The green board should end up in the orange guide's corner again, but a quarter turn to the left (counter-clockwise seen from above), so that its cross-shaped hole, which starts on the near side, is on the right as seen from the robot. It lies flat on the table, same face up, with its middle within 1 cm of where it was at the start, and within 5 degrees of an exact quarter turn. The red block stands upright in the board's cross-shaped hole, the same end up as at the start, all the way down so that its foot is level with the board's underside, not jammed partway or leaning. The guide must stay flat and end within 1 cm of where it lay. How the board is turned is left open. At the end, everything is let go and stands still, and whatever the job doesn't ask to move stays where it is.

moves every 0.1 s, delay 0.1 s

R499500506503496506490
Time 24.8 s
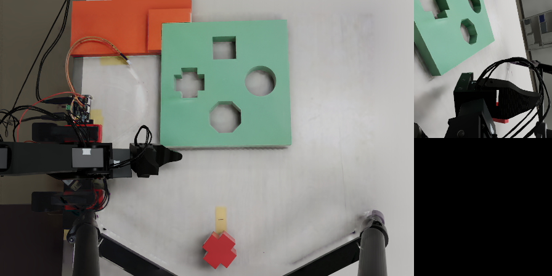C581 R486621261588548503546417469077

R497502511507493514490
R497500513507492514484
R497500514506492515487
R497501514505492516485
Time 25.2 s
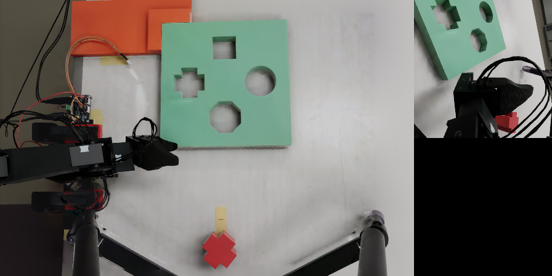C581 R485621266576563517565431469063

R497502514504493517489
R496503514502493518487
R496502515500493518491
R496503515499494518489
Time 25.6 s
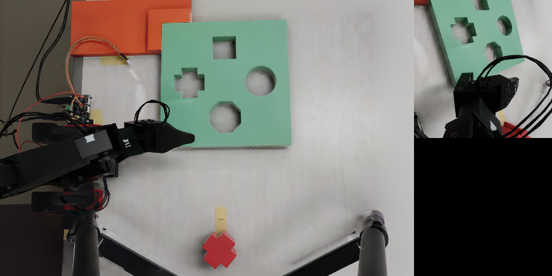C581 R484621272556578526583450475049

R496503515497494517493
R495503515494494517491
R496503515493495517493
R496504515491495516491
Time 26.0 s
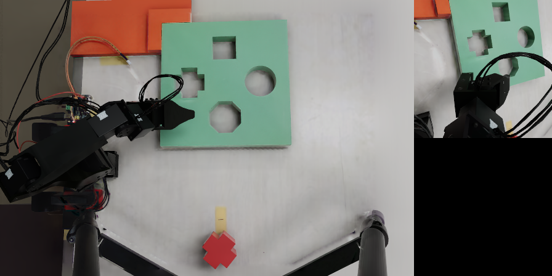C581 R482621279533591525594470485039

R496505515490495515493
R496506514490496513493
R496506512490497511495
R497505510491498509500
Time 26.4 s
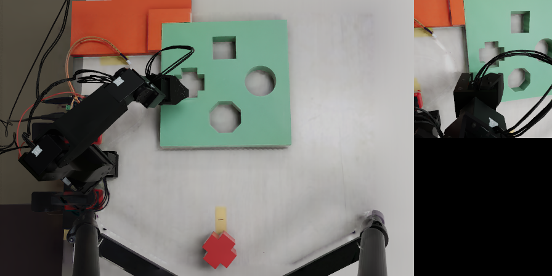C581 R481623284514598514599486495031

R498505507493498507500
R498506506494499505500
R497506506494499505500
R497505505493499505500
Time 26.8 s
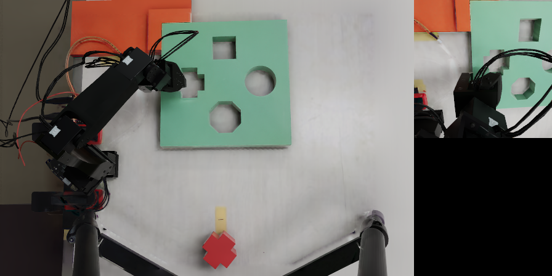C581 R480624287507600506600493499030

R498505505493499505500
R498505504495500504500
R499503501498501502500
R499502500
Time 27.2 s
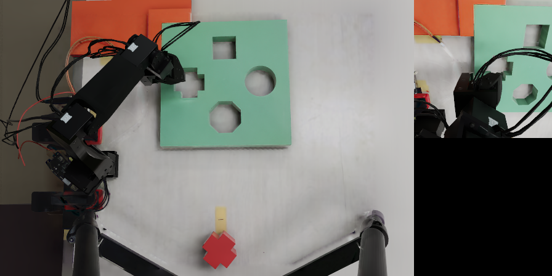C581 R480625289503600502600497501030

R499502500
R499502500
R499502499
R499502499
hold
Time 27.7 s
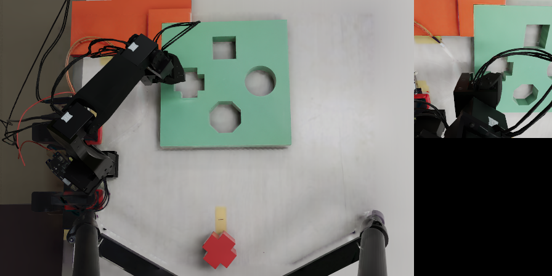C581 R480625289503600501600497501030

hold
R500508500
R500514500
R499513499
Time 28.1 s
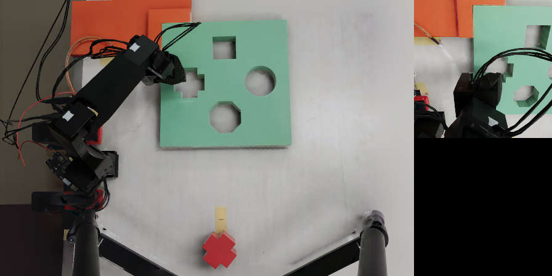C581 R480628289502600501600498500030

R499510500
R499509500
R499509499
R500507500
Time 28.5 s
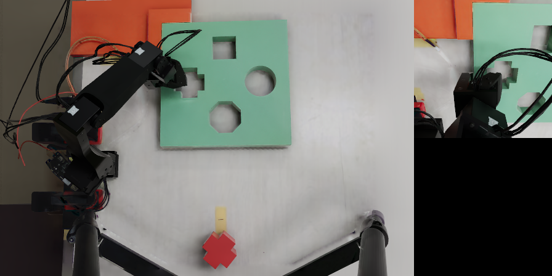C581 R480632289502600501600498500030

R503503500499500500494
R505501500500500500494
R505500499500501500471
R505500499500501500473
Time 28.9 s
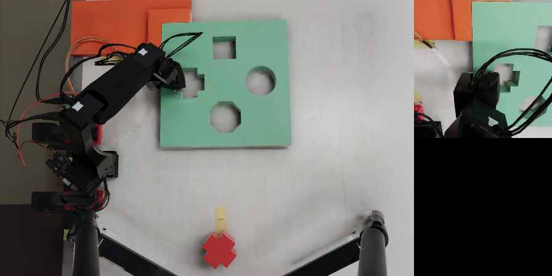C581 R480633289502600500600498500020

R504500499500501500481
R503500500501500500482
R503500499501500499482
R502500499500501500482
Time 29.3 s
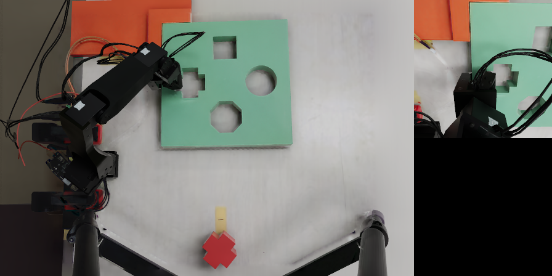C581 R480633289501600500600499500018

R502500499
R502500499
hold
hold
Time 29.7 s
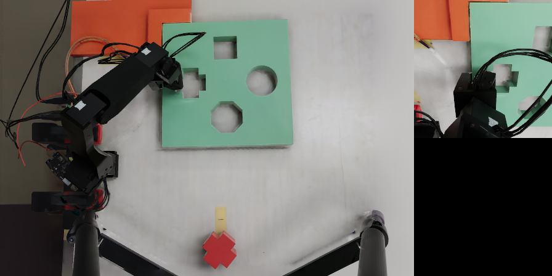C581 R481633289501600499600499501018

hold
hold
R503500497500498500490
R506500495500496500490
R508500493501494500490
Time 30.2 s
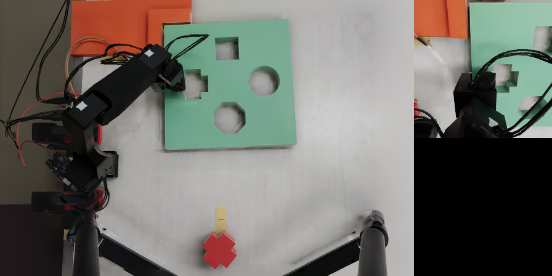C581 R482633288501600499600499503018

R510500491501492499490
R511499490501490499490
R511499490501488499490
R511499489501486499490
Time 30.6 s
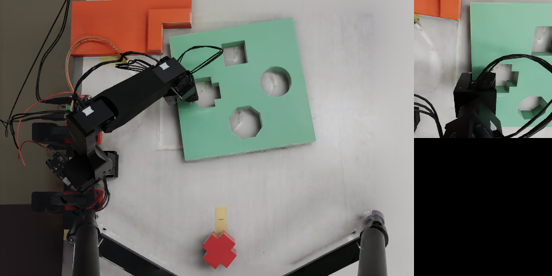C581 R487633283501600500598499518018

R511499488501483499490
R510499488501482499490
R509500488500481500490
R509500489500481500490
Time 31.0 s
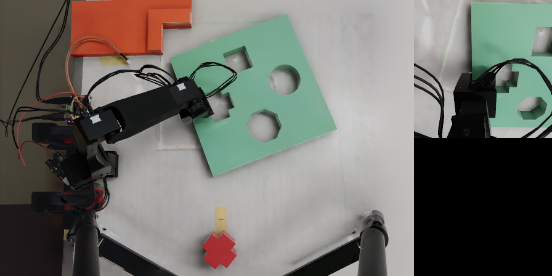C581 R491633277501600500591500542019

R509500489500481500490
R509500489500480500490
R509500490500480499490
R509500491500480499490
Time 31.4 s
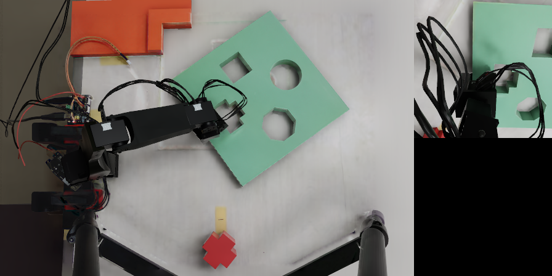C581 R496633272501600501575499566019

R508500491500480500490
R508499492500481500490
R507500493500481500490
R506500494500480500490
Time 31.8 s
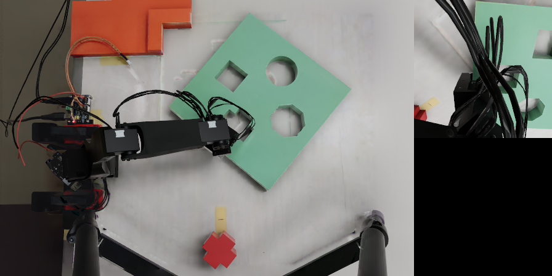C581 R499633268502600501554498584019

R506500495500479500490
R505500496500480500490
R504500497500480500490
R503500498500480501490
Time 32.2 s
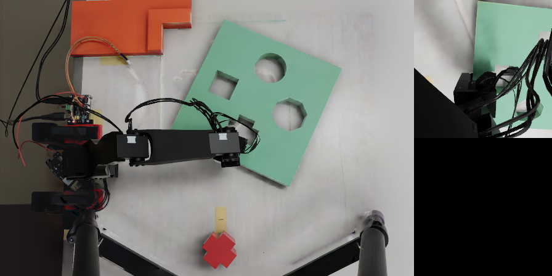C581 R502633265503600501529498596020

R503500500500482501490
R501500502500484501490
R500500503500484501490
R498499505500487501490
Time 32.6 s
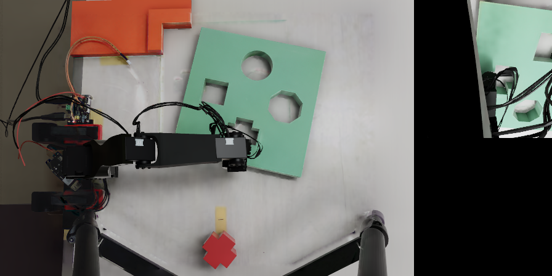C581 R503633264502600501508499600020

R496499507500490501490
R495500508500493500490
R494500509500494500490
R493500511500495501490
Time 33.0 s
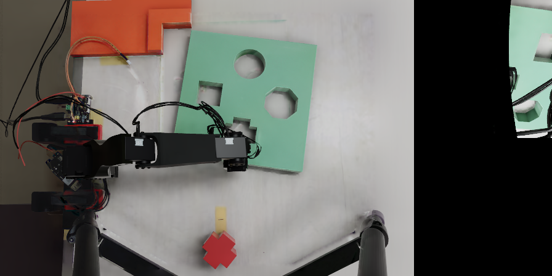C581 R502633265503600501503499600020

R493500510500496501490
R495500508500496501490
R497500506500496502490
R497500505500496501490
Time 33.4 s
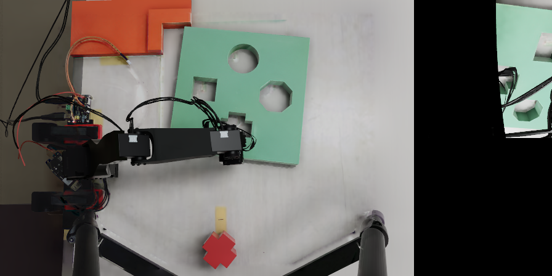C581 R502633267503600501503499600020

R497499505500497501490
R497500505500497501490
R497500505500496502490
R498500503500497501490
R499500502
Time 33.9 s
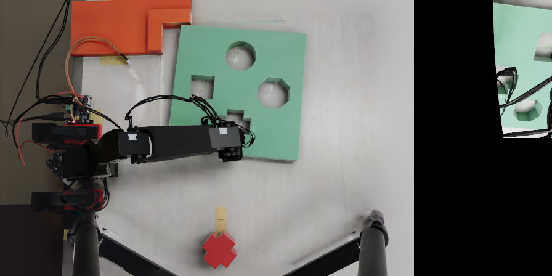C581 R501633268503600501500499600020

hold
hold
hold
hold
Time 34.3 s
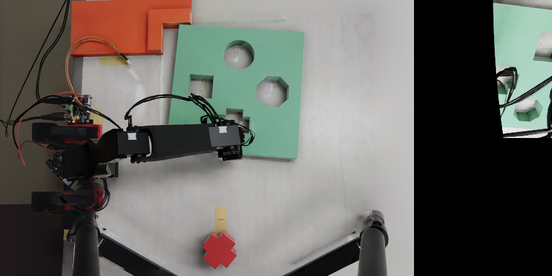C581 R501633268503600501500499600020

R498500502500497501490
R496500505500495500490
R497500504500496500490
R497500503500496500490
R497500503500496500490
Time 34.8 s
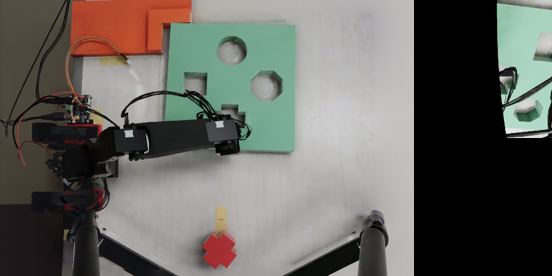C581 R500633270502600501495499600020

R498500502500497500490
hold
hold
hold
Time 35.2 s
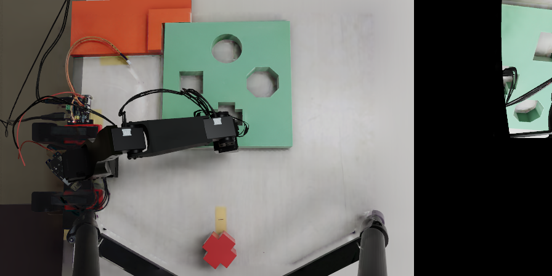C581 R499633270501600501492499600020

hold
R500500501500498499490
hold
hold
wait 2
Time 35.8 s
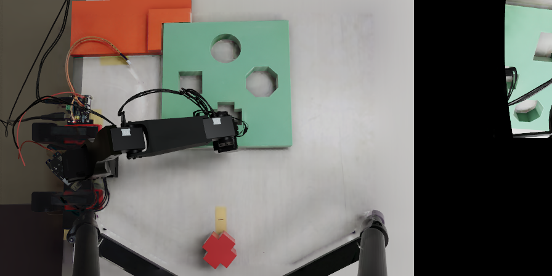C581 R499633270502600501491499600020

R500500500500499500514
R501500499500499500506
R501498498500501500505
R501495497
R501486497500506500500
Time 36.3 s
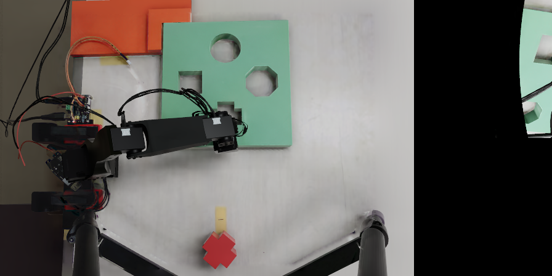C581 R499632270501600501488499599025

R501477496500511499500
R502479490500513498506
R502484485501512497506
R500486475501516497517
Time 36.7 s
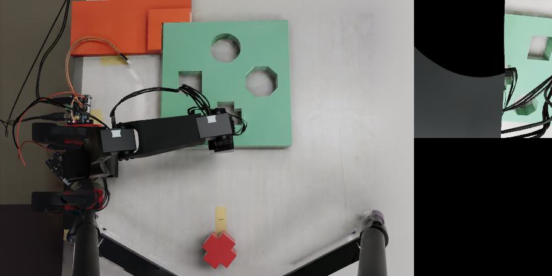C581 R497626268497600500497500600029

R498485467500518498514
R499489474500514498511
R499491474500516497511
R497491466500519498508
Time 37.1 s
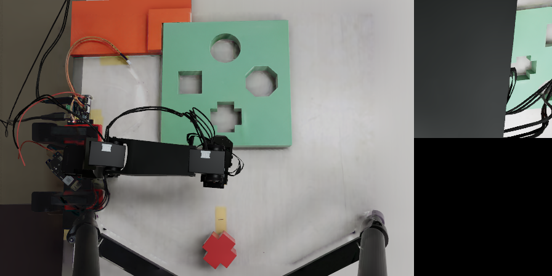C581 R496622257498600501518499598044

R497494465500521497507
R497497468500521498500
R498498480500513499500
R498500483500512499500
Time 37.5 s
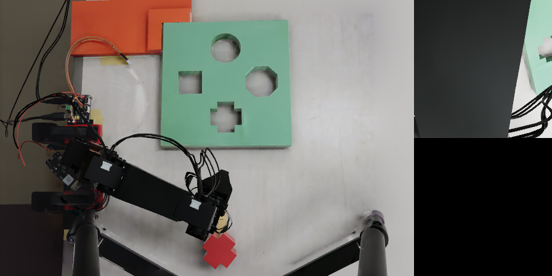C581 R495619246501600501539499592050

R497501480500514499500
R497501480500513499500
R498500486500509500500
R499500488500508500500
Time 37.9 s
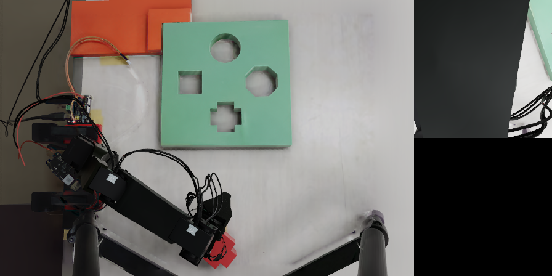C581 R494620240501600501551498586050

R498500488499508499500
R498500488499508499500
R498500489500508499500
R498500489500508500500
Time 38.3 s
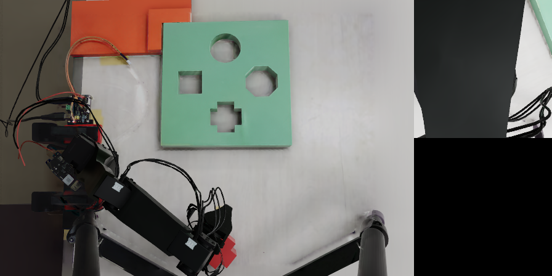C581 R494620237502600501557498582050

R498500489500508500500
R498500490499508499500
R498500493500506499500
R498500495500503500500
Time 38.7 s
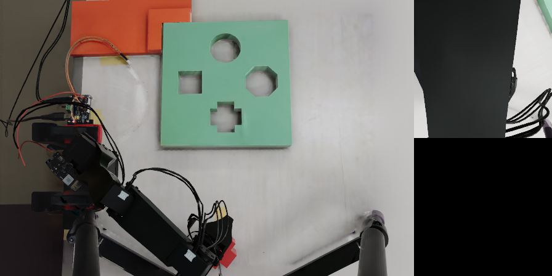C581 R494620235502600501560498580050

R498500496500503500500
R499500496499504499500
R499500496499504499500
R498499496500503500500
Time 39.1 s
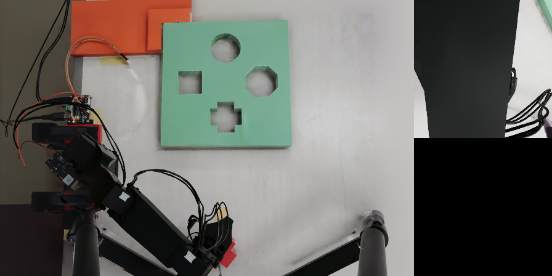C581 R493620234501600501561498579050

R499499497
hold
hold
hold
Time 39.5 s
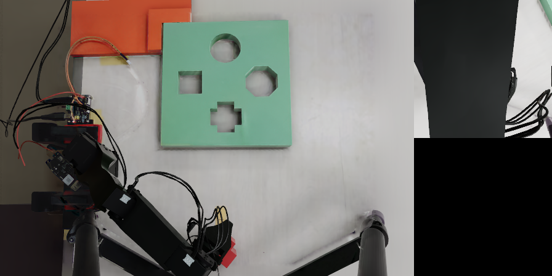C581 R493620234502600501562498578050

R504502495498501497500
R509504491495501495500
R507509494498500498500
R503511497501500501500
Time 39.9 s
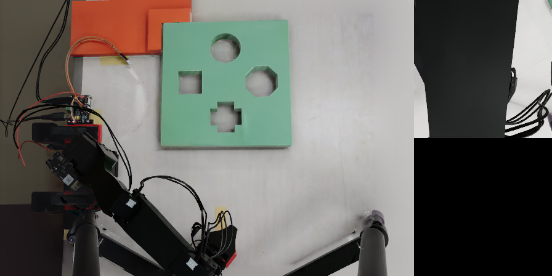C581 R495622231505600498563498578050

R501507499
R501507499501500501500
R500508500501500501500
R500508500501500502500
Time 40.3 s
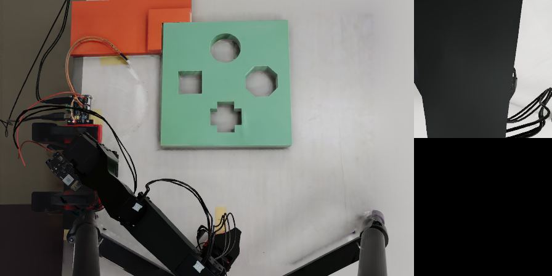C581 R496625231504600499563498578050

R500507500
R501506503502500502490
R502505506503500503490
R501505507503500503492
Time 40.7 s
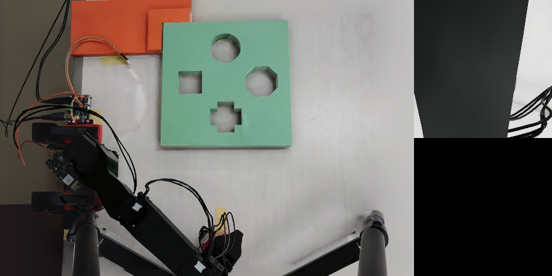C581 R497625230506600497564498577045

R500505505502499503460
R500505504503498503460
R499506504503499504464
R499506504503499503464
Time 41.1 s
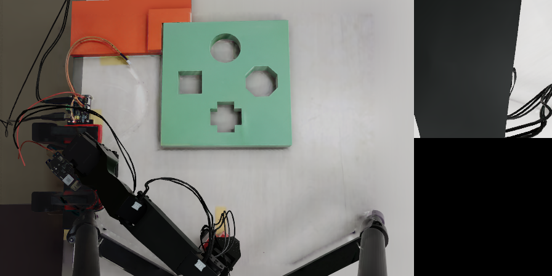C581 R497624231507600496564498576037

R499506504503499504464
R499505503503499503490
R499504503502499503490
R500504502
R500503502
R500503502
R500502501
R500502502
R500502501
hold
R500494510501505501490
R500486518501510501490
R498483525500512500490
R499480527498516498490
R502479527496517494490
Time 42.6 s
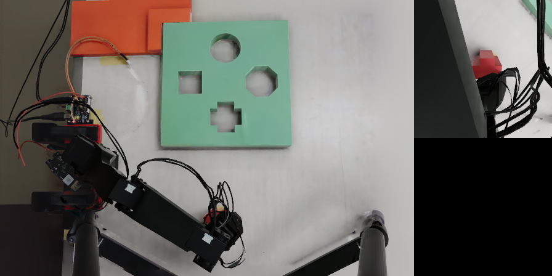C581 R496624242496600504578501562037

R504480527495516492490
R505479527495517489490
R506478527495517488490
R506481527497516488490
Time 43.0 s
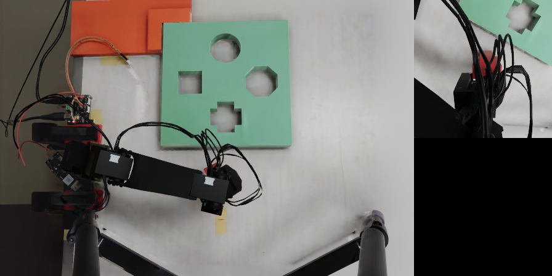C581 R496622256491600502592507539036

R506483528498516488490
R507485527499515488490
R507486523500513488470
R506487517501510489487
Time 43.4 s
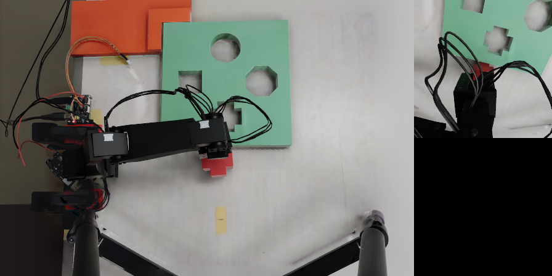C581 R496620268493600499598507516000

R506488514502509490500
R500500500500500500500
R500500500500500500500
R504493502501505494500
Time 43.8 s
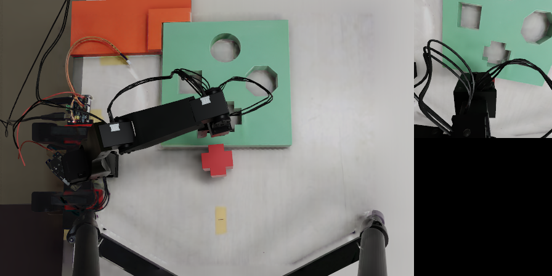C581 R494623271484599496598517511000

R507489500503502490500
R507488500503502489500
R507488500503502489500
R507480499504502488514
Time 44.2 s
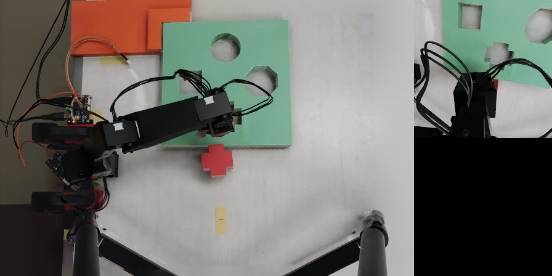C581 R495623271484599495598517510000

R507473498504502486510
R504480494504502487537
R502485491504502487532
R502488492503503490524
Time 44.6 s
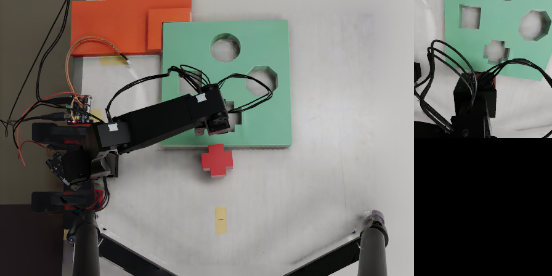C581 R495618270492600498599509510028

R503491493503503489524
R503493491503502488516
R502492490503502488511
R502492491502503488505
